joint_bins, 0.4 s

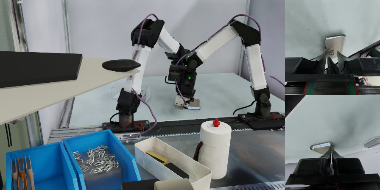R joints 73 107 66 -43 14 -81, 175 -3 31, 27 2 -96, 44 88 15, 0. L joints -49 111 75 -34 10 -34, 225 -30 43, 8 -37 -92, -30 -89 33, 36. Camera -1033 393 534, 93 -14 -35, -15 -99 0

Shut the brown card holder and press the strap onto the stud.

128 128 128 128 128 128 0 128 129 129 126 128 129 111
